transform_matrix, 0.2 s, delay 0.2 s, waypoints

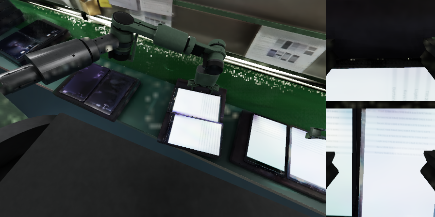R 503 -444 140, 28 2 -96, 2 -100 -1, 75. L 638 32 38, 19 0 -98, 13 -99 2, 75. Base. Head 23 60. Camera 100 25 710, 46 20 -86, 38 -92 -1
right matrix: 0.959 0.021 0.283 0.503 0.016 -1.000 0.018 -0.444 0.284 -0.013 -0.959 0.140; gripper: 0.075
left matrix: 0.974 0.125 0.190 0.638 0.127 -0.992 0.002 0.032 0.188 0.023 -0.982 0.038; gripper: 0.075
base: 0.000 0.000 0.000
head: 0.401 1.046

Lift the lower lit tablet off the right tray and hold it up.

right matrix: 0.959 0.021 0.281 0.502 0.017 -1.000 0.018 -0.444 0.281 -0.013 -0.960 0.139
left matrix: 0.976 0.122 0.183 0.618 0.124 -0.992 0.000 0.030 0.182 0.022 -0.983 0.037
base: 0.000 0.000 0.001
head: 0.398 1.044
